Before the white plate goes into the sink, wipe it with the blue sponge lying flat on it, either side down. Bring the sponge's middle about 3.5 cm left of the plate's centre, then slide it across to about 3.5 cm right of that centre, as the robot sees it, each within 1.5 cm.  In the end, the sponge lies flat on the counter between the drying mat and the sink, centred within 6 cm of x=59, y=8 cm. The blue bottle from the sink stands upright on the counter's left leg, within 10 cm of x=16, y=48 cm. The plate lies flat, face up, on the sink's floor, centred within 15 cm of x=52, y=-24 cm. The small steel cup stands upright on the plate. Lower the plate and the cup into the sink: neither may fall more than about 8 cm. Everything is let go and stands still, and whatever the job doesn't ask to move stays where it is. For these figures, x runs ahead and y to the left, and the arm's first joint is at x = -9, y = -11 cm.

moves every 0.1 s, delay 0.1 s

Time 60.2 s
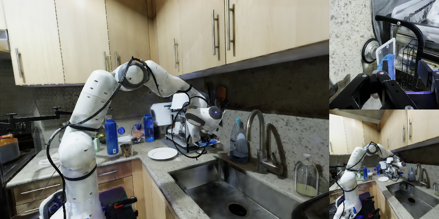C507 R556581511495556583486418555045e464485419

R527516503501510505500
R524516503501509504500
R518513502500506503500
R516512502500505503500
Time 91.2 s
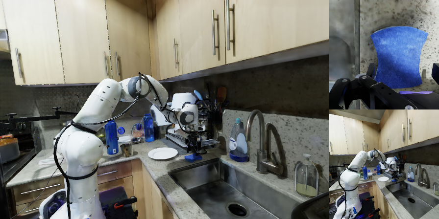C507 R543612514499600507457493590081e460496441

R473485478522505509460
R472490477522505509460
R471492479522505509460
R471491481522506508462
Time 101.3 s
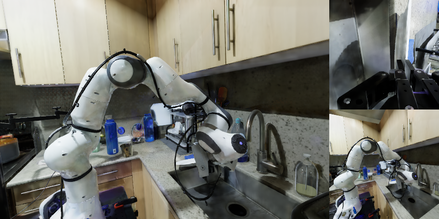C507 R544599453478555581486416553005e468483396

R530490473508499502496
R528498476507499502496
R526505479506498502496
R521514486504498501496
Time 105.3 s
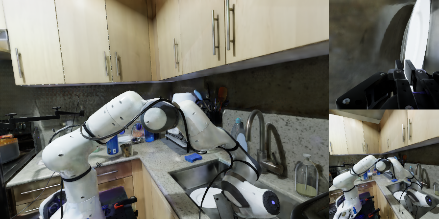C507 R562648434480561577484421559007e493520391

R498498499
R498498499
R498498499
R498498499
R498498499
R498498499
R497499499
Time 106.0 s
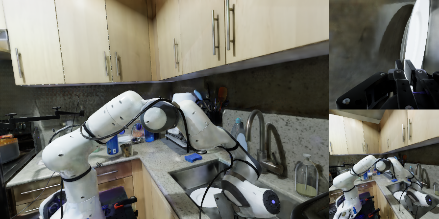C507 R562648434480561577484421559007e493520391

R497500499
R498500499
R498501499
hold
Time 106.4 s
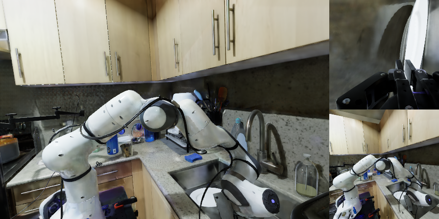C507 R561647434480561577485421559007e493519391

hold
hold
hold
hold
R501507500499500500518
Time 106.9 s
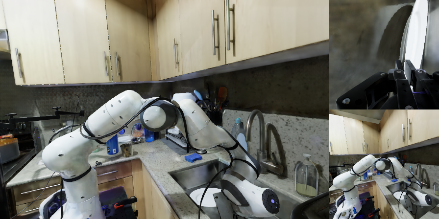C507 R561647434480561577485421559007e493519391

R501513500499500500518
R501519500499500499526
R502524501500500499518
R503520502500499499509
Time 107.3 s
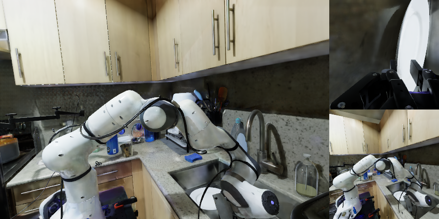C507 R560649433480561576486421560028e493520391

R505515503
R508510503
R509506503501499497500
R511504495501499497500
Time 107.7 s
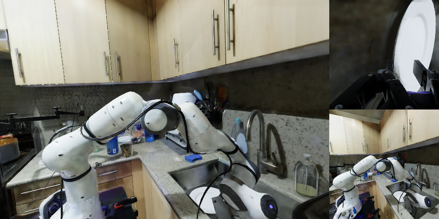C507 R559652433479561576487421560033e494522391

R512503486
R510493483
R507482481
R503469485
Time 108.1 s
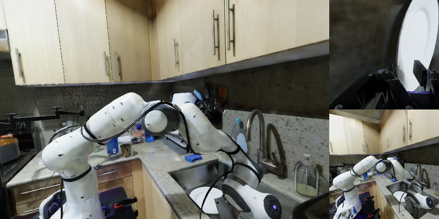C507 R563651430481562576486422561033e494522390

R499459489
R487446498499495498500
R475437506496492496500
R463430513494490494500
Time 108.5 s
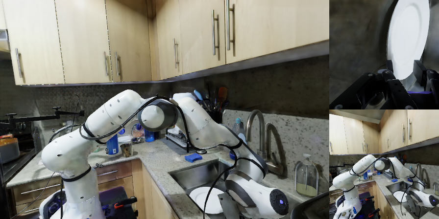C507 R565642428482562576483422560033e491516389

R455426518493489493500
R451428520492488491500
R448432519491489490500
R444440522491488488504
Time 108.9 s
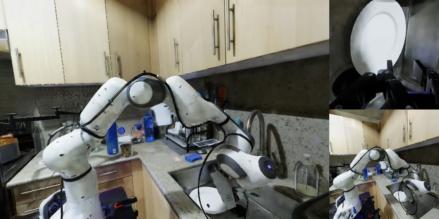C507 R559622434480566572472426561033e482499393

R441446524491488487500
R442458525491488488505
R445468525491489489500
R449476523492490490500
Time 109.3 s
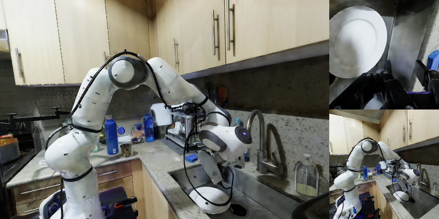C507 R547606443480573565458434562037e467483398

R451484523492490490500
R453489523492490490500
R455492524493491490500
R455493525493491489500
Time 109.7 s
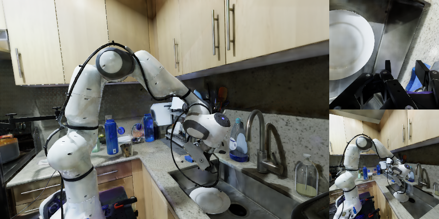C507 R535600453481579559447441561038e455475401

R456494525493491489500
R456494525493491489500
R457494526493491490500
R458494526493491490500
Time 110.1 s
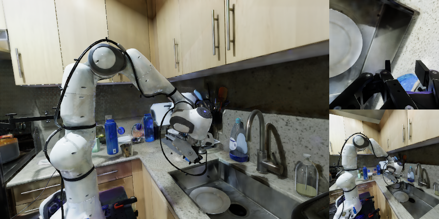C507 R526599462483583554438449560038e447471403

R459495525493492491500
R459496525493493491500
R460496525493493491500
R461496524493494491500
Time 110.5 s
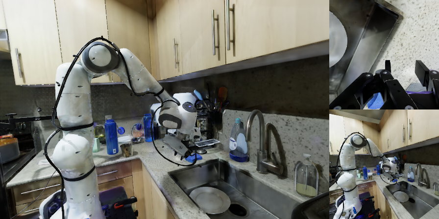C507 R514597474486587548428458555038e438468405

R461496525493494492500
R461496525493494492500
R462497525494494492500
R463497525494495492500
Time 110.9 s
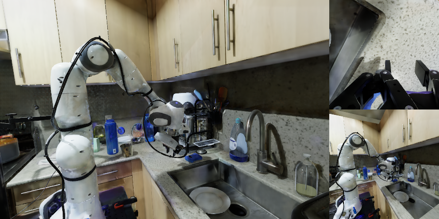C507 R503596484489590543421466551038e432467407

R464498526494495492500
R464498525494495492500
R464499526495495492500
R465499527495495492500
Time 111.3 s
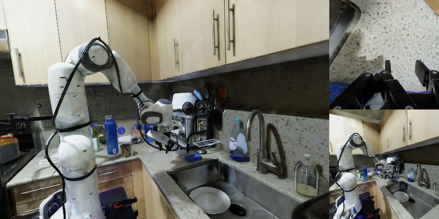C507 R492596494492592538416473548038e428466408

R465499526495495492500
R466499527496496492500
R465500528496496493500
R466501528496496493500
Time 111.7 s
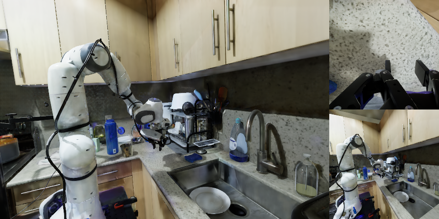C507 R482595504496594534412481543038e425466410

R465502528496496494500
R465502530497496494500
R465503531497497495500
R464502533498497496500
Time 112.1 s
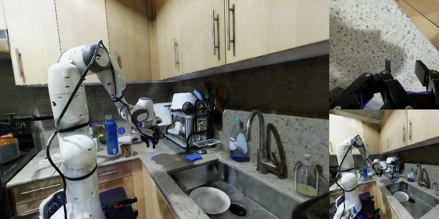C507 R471594512501595530409488540038e424466411

R463502534498497496500
R464502534499497497500
R462502533499497497500
R461503533499498498500
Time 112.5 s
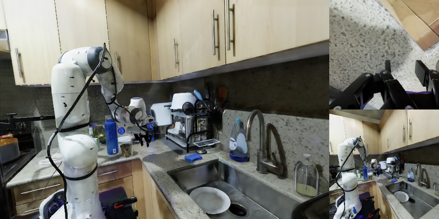C507 R460594521504596527407493536038e424467414

R461503532499498498500
R460503532499498498500
R460503530
R463503527498499499500
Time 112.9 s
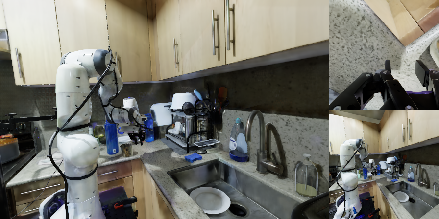C507 R448594530506596528406496534038e425468417

R472503520497499499500
R477503517497499499500
R482502515497500499500
R484502513497500499500
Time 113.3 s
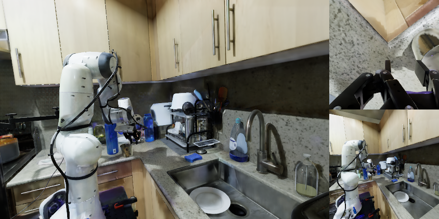C507 R439593536507596528405497532038e427470421

R485503511497500499500
R488503509497500499500
R490503507497500499500
R492503507
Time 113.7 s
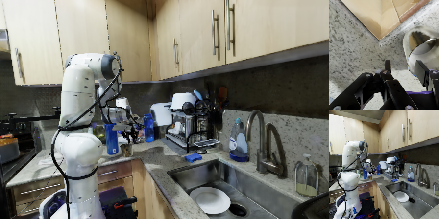C507 R435593540507596527405498532038e427470423

R492503506
R492503506
R494503505498500498500
R496503503
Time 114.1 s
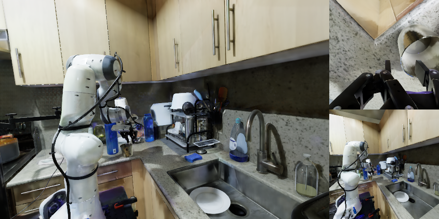C507 R432593541507596526405498532038e428471424

R499503502
R501503501
R502503500
R501503500
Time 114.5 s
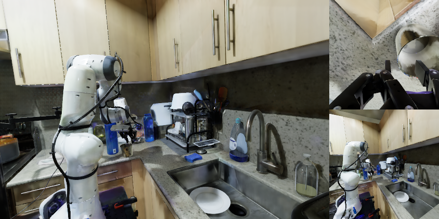C507 R431593542507596526405498531038e428471425

R500502501
hold
hold
hold
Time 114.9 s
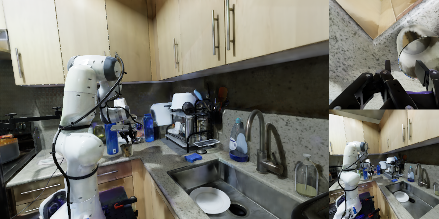C507 R431594542508597525405500532038e428472426

hold
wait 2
R501507501
R502514503
R502518505
